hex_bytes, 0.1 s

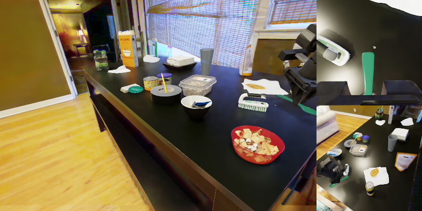R 472 263 477, -4 91 40, 99 0 11, 13. Camera 324, -3 45 89, 100 6 0

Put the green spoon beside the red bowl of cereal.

7946CE7E48517DC718FFF
